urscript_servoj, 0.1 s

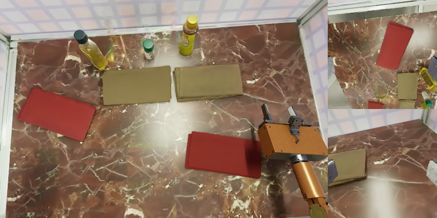R joints 91 -93 -65 -119 24 39 -2, 427 -445 123, 91 1 -42, -5 -99 -14, 80. L joints -17 109 -135 -101 100 146 -17, 401 421 370, -7 -7 -100, 100 -5 -7, 77. Camera 317 -99 717, 18 0 -98, 0 -100 0
servoj([1.5800, -1.6187, -1.1267, -2.0799, 0.4154, 0.6777, -0.0411]) # right
rq_move(11) # right
servoj([-0.2968, 1.9011, -2.3629, -1.7669, 1.7530, 2.5569, -0.2946]) # left
rq_move(21) # left

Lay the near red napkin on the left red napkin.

servoj([1.6404, -1.6394, -1.0632, -2.1009, 0.4369, 0.8718, 0.0317]) # right
rq_move(25) # right
servoj([-0.3941, 1.9318, -2.5039, -1.5712, 1.5924, 2.5518, -0.5246]) # left
rq_move(39) # left
